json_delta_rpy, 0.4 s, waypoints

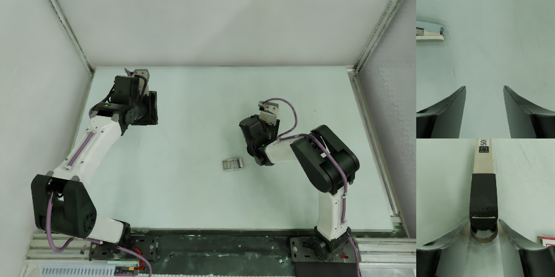R 419 -166 36, 84 -34 -43, -33 -94 10, 38. L 372 241 192, 68 -9 -73, -6 -100 7, 50. Camera -180 13 973, 51 3 -86, 2 -100 -3

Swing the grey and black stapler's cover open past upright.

{"right": {"position": {"x": -49.6, "y": 113.2, "z": 43.4}, "rotation": {"roll": 2.5, "pitch": -6.8, "yaw": 23.3}, "grip": 0.00}, "left": {"position": {"x": -18.5, "y": -21.4, "z": -9.3}, "rotation": {"roll": -0.9, "pitch": 12.9, "yaw": 14.3}}}
